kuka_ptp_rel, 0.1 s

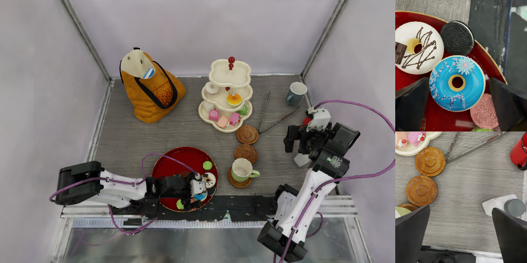R joints -36 40 59 -62 -32 -26, 188 -341 254, 81 7 -58, 9 -100 0, 86. L joints -79 69 10 25 3 3, 48 28 25, 11 -81 -57, -99 -13 0, 83. Camera -185 -6 963, 50 4 -86, 1 -100 -4

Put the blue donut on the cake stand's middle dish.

R: GRIP(86.4)
L: PTP_REL {A1 -0.13, A2 -0.02, A3 -0.06, A4 0.08, A5 -0.20, A6 -0.01}
L: GRIP(68.7)
